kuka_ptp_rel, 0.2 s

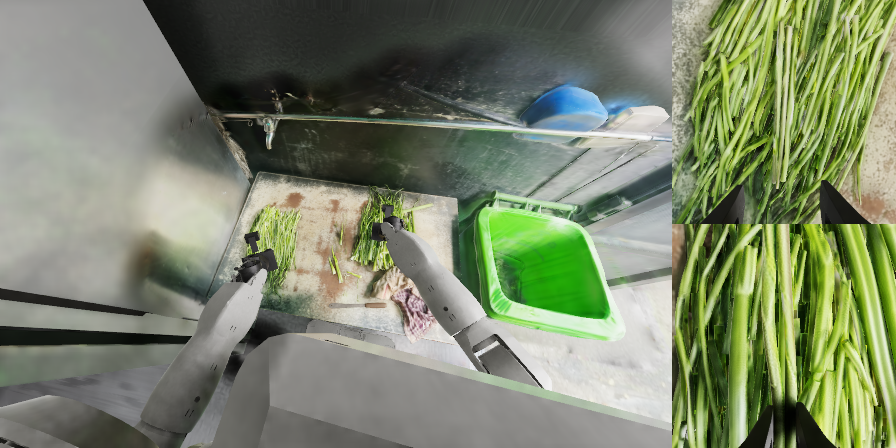R joints -15 -15 45 77 -68 -46 -49, 533 -22 95, 32 4 -95, 11 -99 0, 12. L joints -35 20 4 -112 54 35 -42, 323 386 150, 45 26 -85, 49 -87 0, 39. Torso joints -108. Base. Head 13 66. Camera 140 75 943, 42 10 -90, 22 -97 0

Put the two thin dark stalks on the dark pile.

R: PTP_REL {A1 -1.40, A2 -1.60, A3 0.26, A4 -2.50, A5 0.40, A6 0.10, A7 3.56}
R: GRIP(6.1)
L: GRIP(39.9)
